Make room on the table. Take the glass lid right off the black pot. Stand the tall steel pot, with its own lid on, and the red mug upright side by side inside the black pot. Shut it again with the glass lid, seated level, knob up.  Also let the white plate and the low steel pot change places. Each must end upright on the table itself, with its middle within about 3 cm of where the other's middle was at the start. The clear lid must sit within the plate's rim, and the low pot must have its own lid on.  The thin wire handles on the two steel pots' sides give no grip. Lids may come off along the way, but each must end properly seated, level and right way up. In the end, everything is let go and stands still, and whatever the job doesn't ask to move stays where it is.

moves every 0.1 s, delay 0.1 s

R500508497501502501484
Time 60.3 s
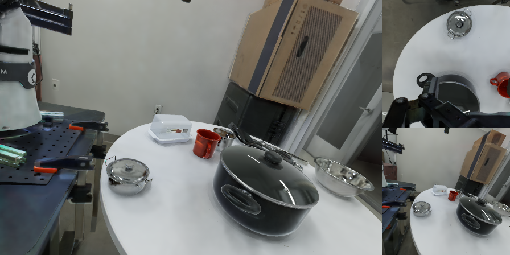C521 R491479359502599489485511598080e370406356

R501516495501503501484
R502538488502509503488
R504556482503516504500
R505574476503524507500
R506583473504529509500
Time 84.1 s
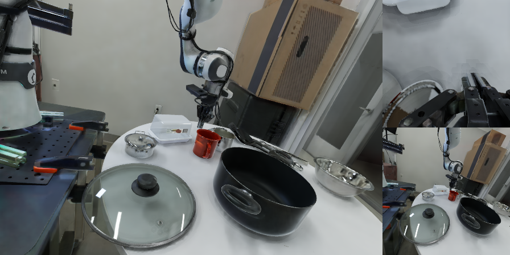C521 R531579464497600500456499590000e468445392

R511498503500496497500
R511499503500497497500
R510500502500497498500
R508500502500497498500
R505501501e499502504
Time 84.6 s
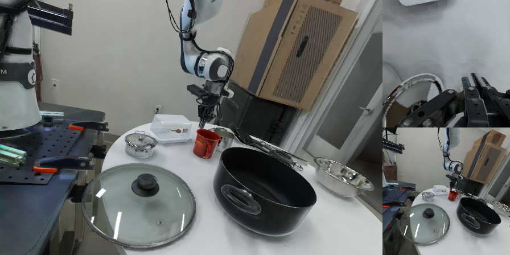C521 R533578465499600500454499589000e469445392

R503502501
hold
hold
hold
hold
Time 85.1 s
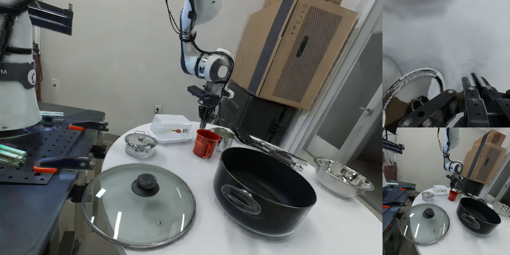C521 R534579465500600500453500588000e469446393

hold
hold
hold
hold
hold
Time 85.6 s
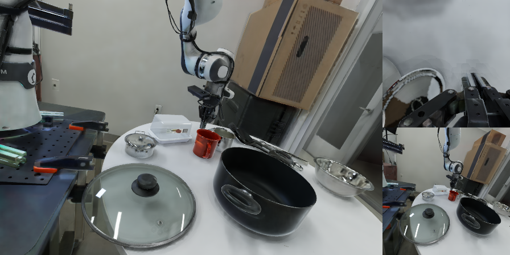C521 R534579465499600500453500588000e469446393

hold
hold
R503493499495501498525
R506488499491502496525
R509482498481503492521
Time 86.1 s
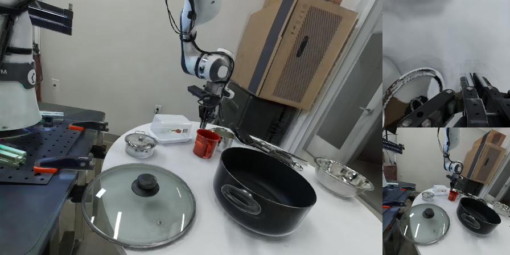C521 R534579465500600499453501588012e467446396

R510477497473505489512
R512475496468506485500
R513476496466507483500
R517481493465507482500
R522487491465507482500
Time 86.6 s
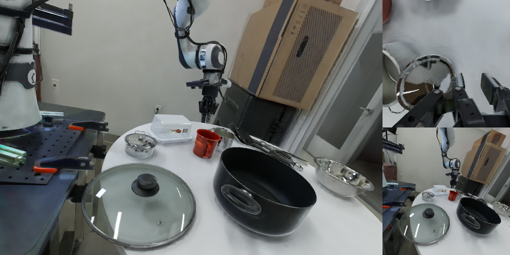C521 R535568465514590460460542581024e459452411

R528495486465507481500
R532501483466507481500
R532508482474506484500
R530512482483505487500
R525510485491504491500
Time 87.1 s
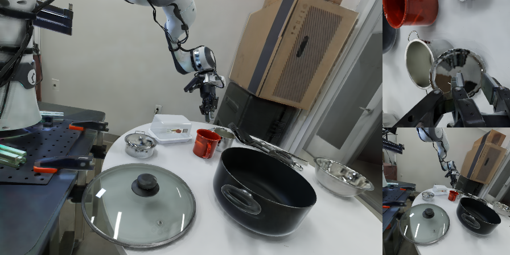C521 R540568461524570433470571564024e454467422

R520504487495504493500
R515498490497504495500
R511495492498503496500
R509496492498503496500
R508498490497503497500
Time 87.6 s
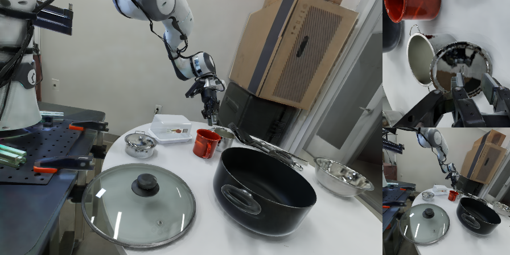C521 R544569460526568431474574562024e454476423

R507501491498502497500
R504503494
R501503498
hold
R499499502
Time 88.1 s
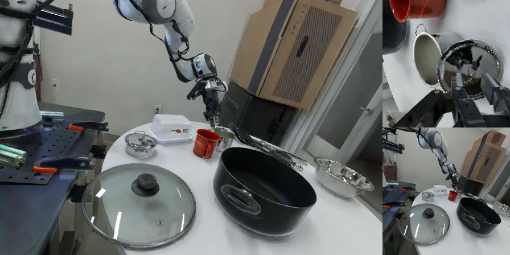C521 R546569458526566429477575562024e455477422

R499498502
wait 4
R500502496
R502505493
R503508490
R504511488
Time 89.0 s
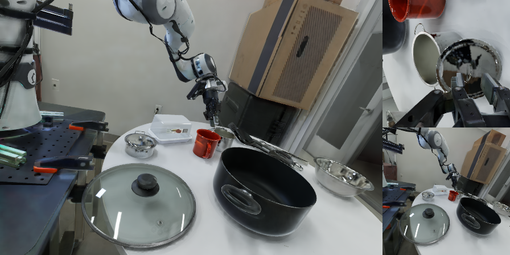C521 R546570457526566429477575562024e455477422

R504512488
R505512490
R504510494
R503507497
R502506499501499500475
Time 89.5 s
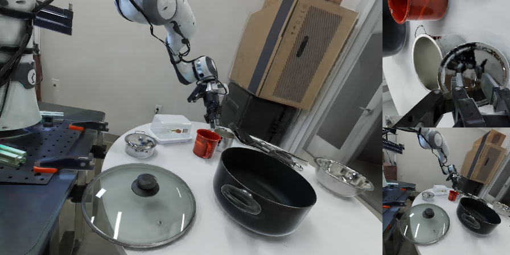C521 R547572454525565429477576561024e456477421

R502505499501499500475
R501504499501499500479
R501503498500499500488
R499496501
R497491504
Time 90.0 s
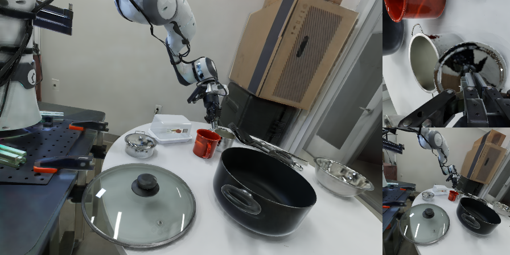C521 R547573454526566429477575561002e456475421

R491486510508497504500
R485482516515494508498
R479482516523492514498
R473482512528492518498
R470486506531491521498
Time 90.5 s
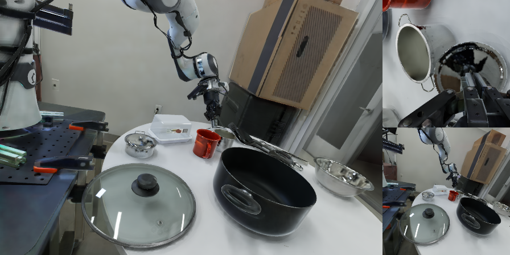C521 R546572462527579445467561572002e458465416

R468490502532489522498
R467496500532488522498
R467501500532488521498
R470508500528489519498
R474514501525489516498
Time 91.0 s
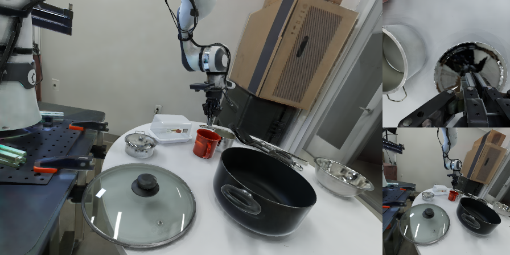C521 R539573464509598485447517583002e465447401

R480516502516492511498
R485515503509495507498
R490509506505497504498
R493504509503498503498
R496500508502498502498
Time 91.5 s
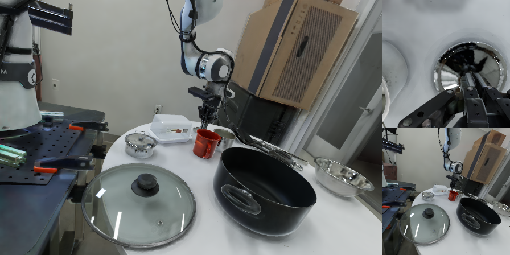C521 R534579463501600498441502581002e469446393

R499498506502499502498
R500497505
R500498504
R501498503
R502498503
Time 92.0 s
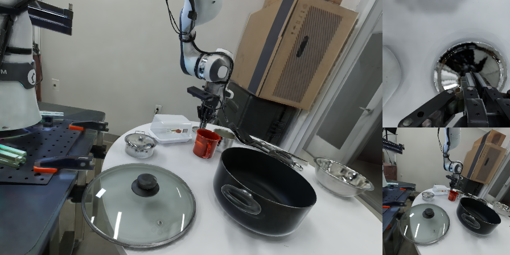C521 R533579464500600500441500581002e469446393

R502498502
R503498502
R502498501
hold
hold
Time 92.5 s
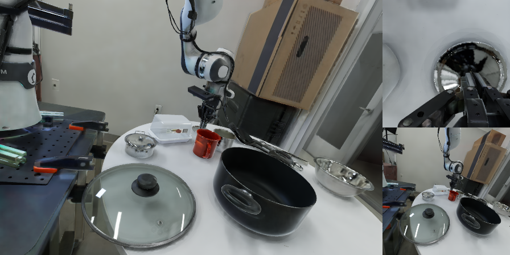C521 R534579465500600500441500581002e469446393

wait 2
R499503499
R499505499
R500507499
R500508499
R500507499
R501505499
R502504500499500500523
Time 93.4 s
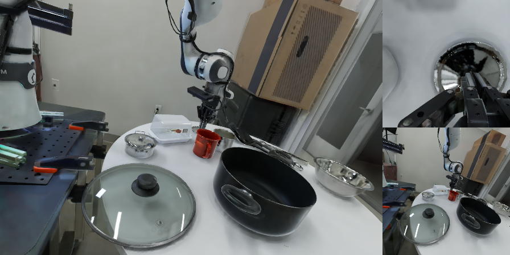C521 R533580465499600500441500581002e469446393

R502503500499500500523
R502503500499500500520
R502503499499500500511
R502494499
R502485498
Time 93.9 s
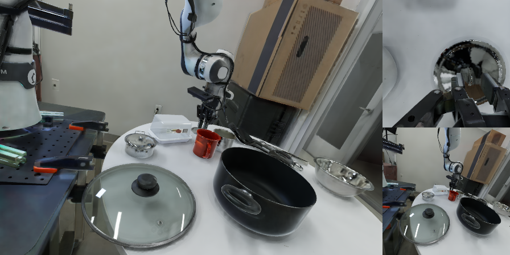C521 R534580465499600500441500581025e469446392

R505464492500495500505
R506445484500491500505
R512432467500485500500
R517427450500481500500
R515438440500482501500
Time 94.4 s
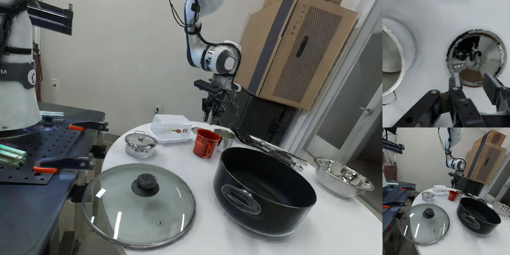C521 R542562459501600500430501571030e467440387

R511451438500484501500
R503472451500488501500
R496488465500491501500
R489511481500495501500
R486527491500497501500
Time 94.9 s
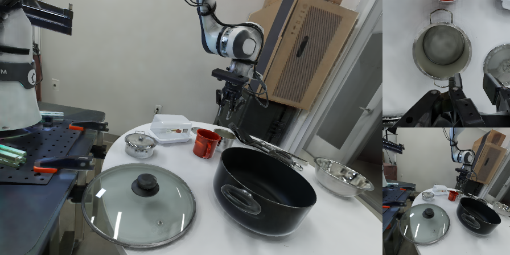C521 R547555444500600499422500562030e467434378

R488530496
R493530498
R498520498
R500511498
R501503498500498497500
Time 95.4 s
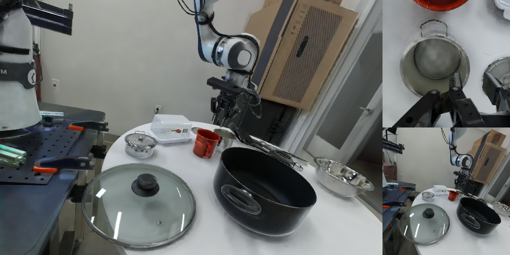C521 R545564444497600500422497562030e468436378

R502499498500498497500
R502498498500498497500
R502498498500499497500
R501499497499499497500
R500499497
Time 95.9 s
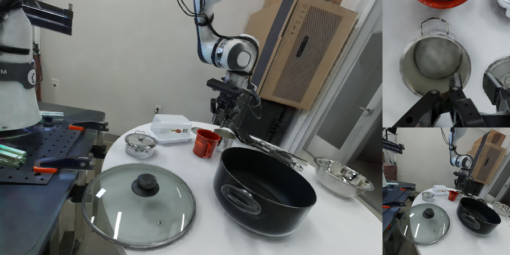C521 R546564444499600500420499560030e469436378

R498499497
R497499497
R497498497
R498498497
R499497498
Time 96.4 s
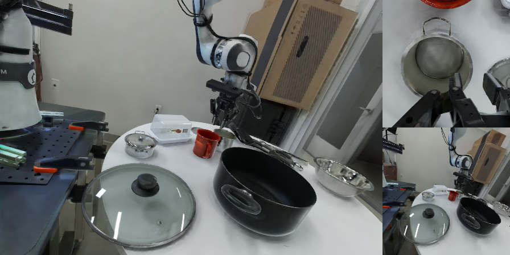C521 R545564443500600499420500560030e468436378

R499498499
hold
hold
hold
hold
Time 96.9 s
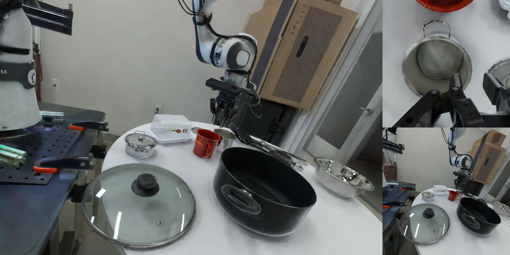C521 R545564442500600499421501561030e468436378

hold
R501506499
R501512497
R501519498
R501526500
R501527503
R501526505
R502519505
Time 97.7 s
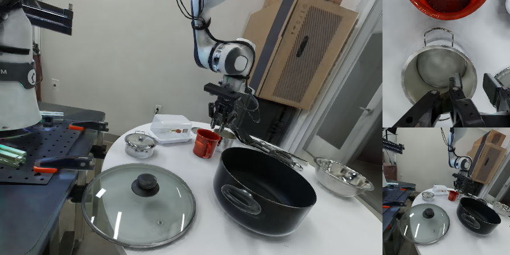C521 R544570441500600499421501561030e469437378

R504512506
R505507505501500500470
R505505505501500500470
R505505505501500500474
R505506505501500500483
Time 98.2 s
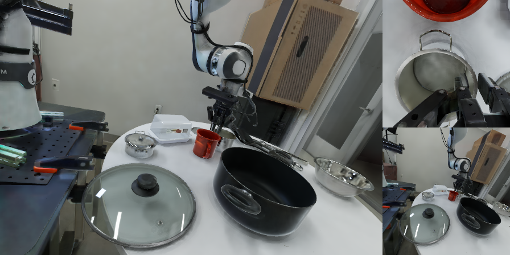C521 R544571441500600499421501561006e470439379

R505506505501500500493
R503506504501500501495
R503496503501500501495
R501485503501500501495
R501458497500504501495
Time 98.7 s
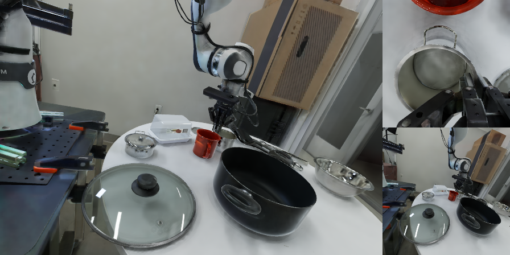C521 R546571442501600500421501561005e469438378

R500432493500508501495
R502410475500514502495
R501398458500517502495
R502409434500520502495
R500425418499522502495
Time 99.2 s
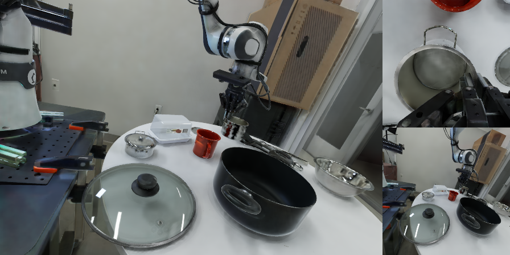C521 R553546435502600501431501572005e464429373

R498451405500524503495
R498469401500526504495
R498483400500526504495
R499489401500527503495
R500496405501526503495
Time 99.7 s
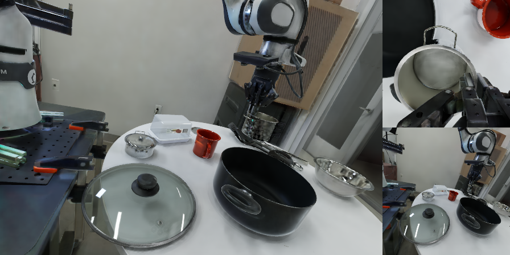C521 R561535397502600499457502590005e457420362

R501501408502526502495
R502516415502525502495
R504531422502524501495
R504554442503522501495
R504571459503520500495
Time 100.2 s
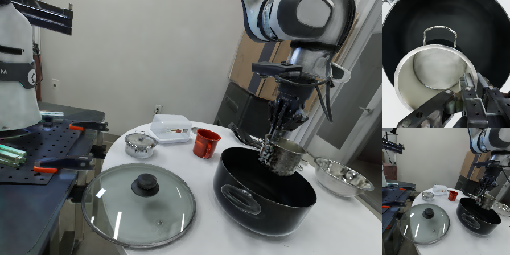C521 R565543362500600497487503599005e460423354

R503571480503515500495e529533495
R503564493503511500495
R503544501503507500495
R504527505502505500495
R505509505502503500495
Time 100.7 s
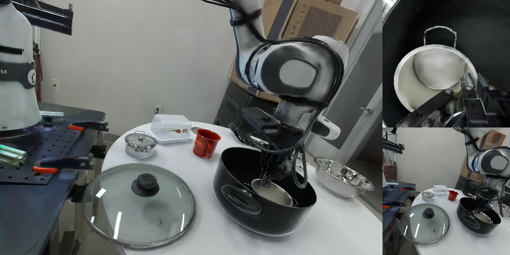C521 R565569356499600498500502600005e469434351

R504499503502503500495
R502494502
R500495500
R499495501
R499495502
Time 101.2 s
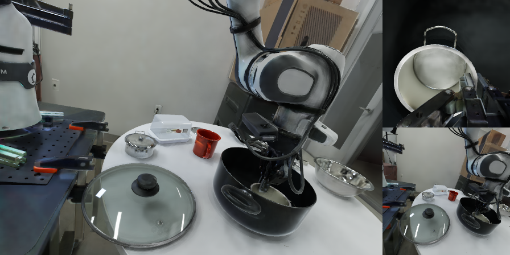C521 R566569356500600499501501600005e470435351

R499495501
R498496501
R498496500
R497497500
R497497500
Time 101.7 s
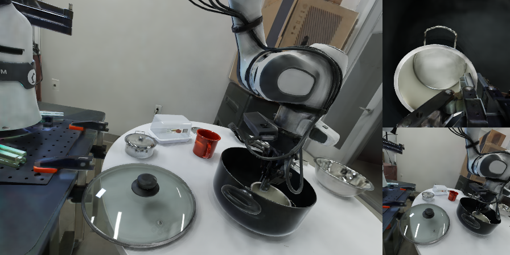C521 R566569357500600500503500600005e470435351

R497497499
R497497499
R498497499
R498498500
hold
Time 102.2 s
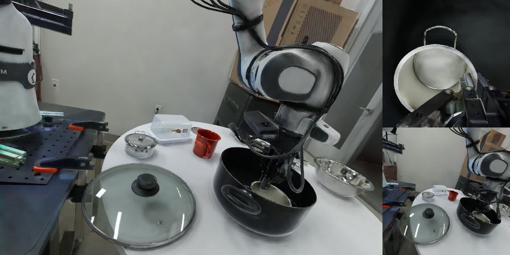C521 R566568356499600500502500600004e470435351

hold
hold
hold
hold
hold
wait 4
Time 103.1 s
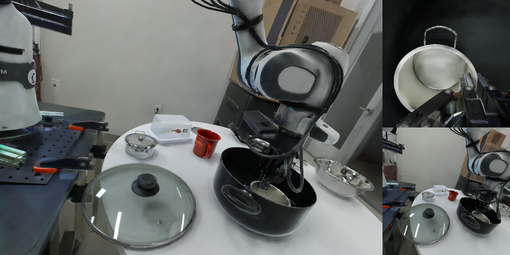C521 R565568356499600500502500600004e470435352

hold
R499502498
R498505496
R497507497
R498508498500500500495
R500506500
R501505500
R501505500501500500520
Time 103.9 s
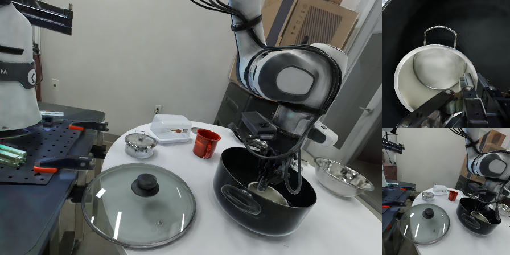C521 R564569356498600500502500600004e469435351

R501505500501500500520
R502505500500500500519
R502504500500500500510
R502494500
R502484500
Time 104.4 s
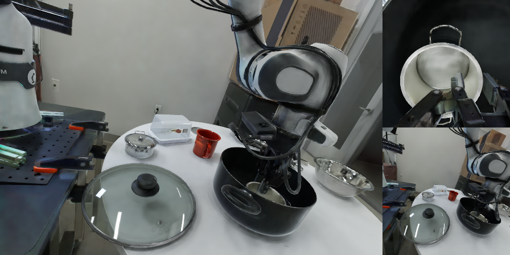C521 R564569356498600500502500600025e468433352

R500462506500498499500
R498443512500497500500
R488439538500493500500
R479443560501491501500
R470462581500488501500
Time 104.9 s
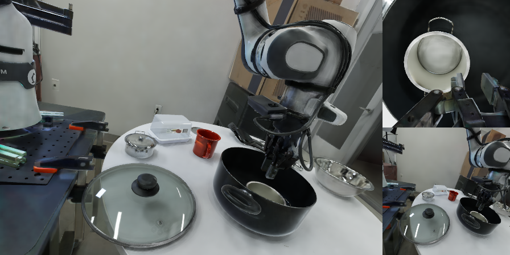C521 R564552366500600500495500600025e464427356

R466480591500486502500
R465496593499485501500
R466504591499485501500
R470508587498485500500
R474508585498484499500
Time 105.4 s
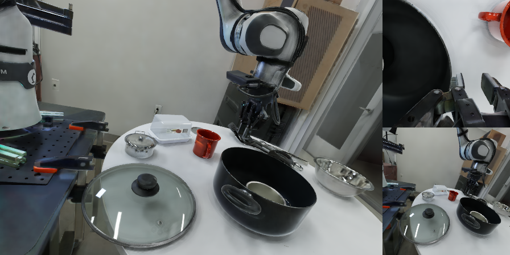C521 R551551404497600502472498596025e459422366

R478509585498484498500
R481511587498484497500
R483514588498485497500
R485516591499485497500
R489520592499487497500
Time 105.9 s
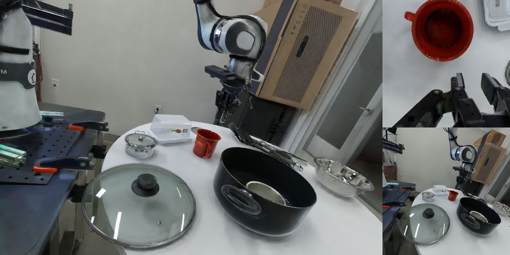C521 R538554438497600500451499587025e459425378

R491523593500488497500
R496532581499491498500
R499538570499493498500
R507549544499496498500e520546532
R513556524
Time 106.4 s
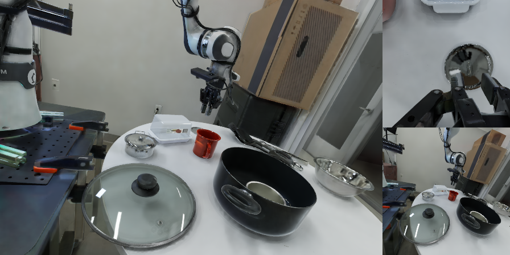C521 R530565464497600500439498579025e463435389

R517552510499501497500
R518544505500502497500
R517528505500502497500
R516514506500501497500
R514505507499501496500
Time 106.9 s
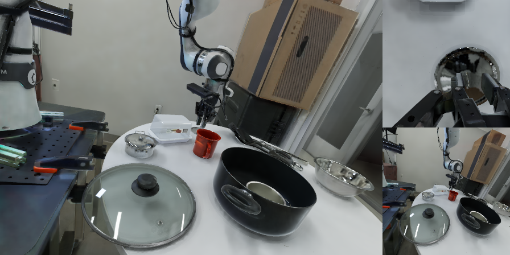C521 R531578464497600500440498580025e466443394

R513501507499501496500
R512501506499501497500
R511502505499501497500
R509503503
R505504502
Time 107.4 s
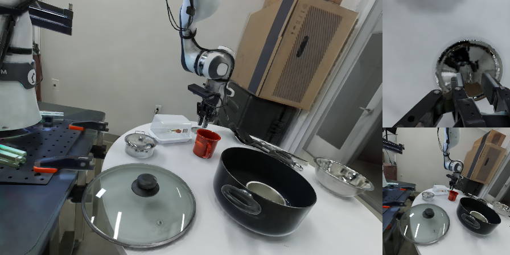C521 R534577465500600500440500580025e467444394

R502503501
hold
hold
hold
hold
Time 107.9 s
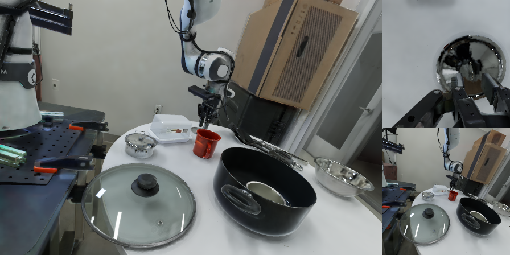C521 R534578466500600500440500580025e468446395

R499499499
R499499499
R499499499
R499499499
R499499499
hold
R499503500
R499506500
R498510500
R498513501
R499512501
R501509502
R502506502501500499475
R503504503501500499475
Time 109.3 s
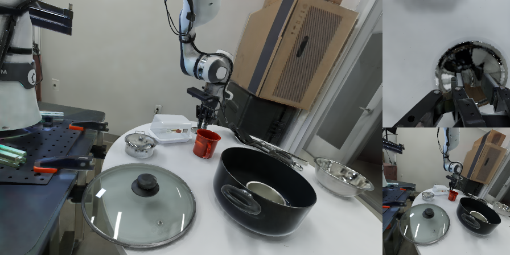C521 R533581465499600499440501580016e468447395

R503504503501500499479
R503504503501500499488
R503495503
R502486502
R503462496501499499500
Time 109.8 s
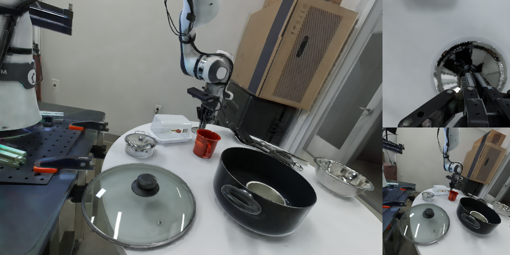C521 R534580466500600499440501580002e467445394

R503440489501497500498
R505426467501494501498
R504420446500492502498
R503433423500490503498
R501447410500489504498
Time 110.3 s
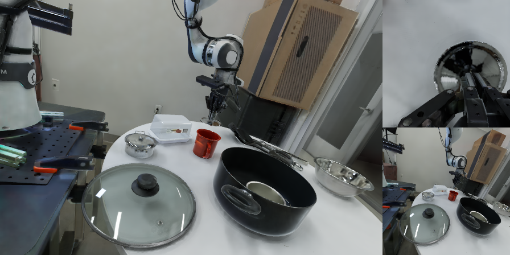C521 R542559457503600499436503577002e465436387

R499464404501487504498
R498476404501487504498
R497483407501486504498
R499486411502485503498
R500486414503485503498
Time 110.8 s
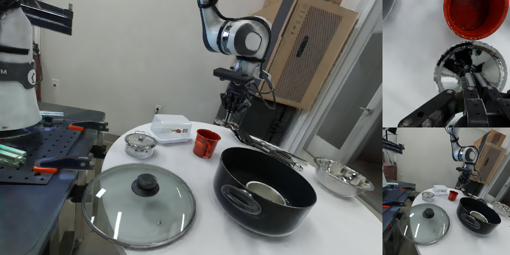C521 R551551420502600497426503568002e461425370

R502486415503485502498
R504486416504485502498
R505486417504485501498
R506487418504486501498
R506487419503486501498
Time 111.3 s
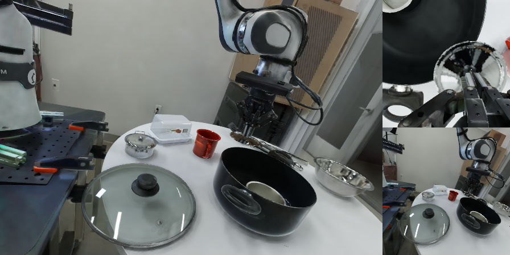C521 R558548385501600497417502555002e460423357

R508492420503487501498
R510495421503487502498
R512508426504489502498
R514521433504490502498
R511534456504492502498e519525481
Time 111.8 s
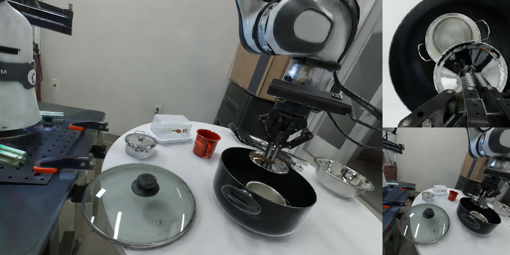C521 R563548351501600496411503545002e460424347

R508542476504493502498e521527487
R507538495504494501498
R506530505504496500498
R506516507503497499498
R505506505503497499498
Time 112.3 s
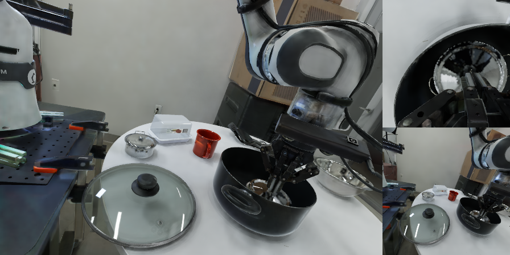C521 R565562345499600498409500541002e465432342

R504499503502497499498
R502499502502497499498
R501499502502497499498
R501499502502498499498
R501500502
